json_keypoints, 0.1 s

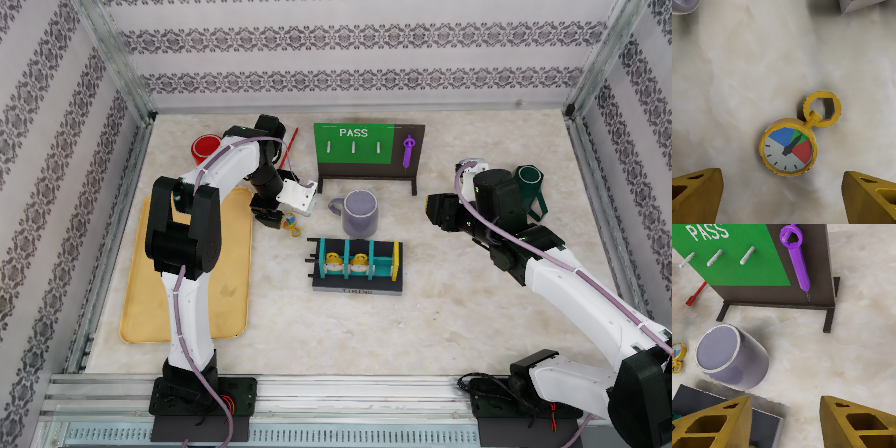R 326 -156 191, 74 37 -57, 23 -92 -30, 34. L 395 169 60, 3 -21 -98, -94 33 -9, 61. Camera -185 17 963, 51 3 -86, 1 -100 -3
{"right": {"points": [237.3, -200.5, 258.9, 319.4, -131.3, 199.1, 331.9, -181.3, 182.7]}, "left": {"points": [391.6, 193.4, 177.2, 356.9, 182.2, 56.0, 432.6, 155.4, 63.6]}}

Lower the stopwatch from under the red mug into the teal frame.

{"right": {"points": [237.2, -200.3, 258.9, 319.4, -131.4, 199.0, 331.7, -180.6, 182.8]}, "left": {"points": [393.2, 193.4, 172.5, 357.0, 182.7, 51.5, 433.2, 154.4, 58.7]}}
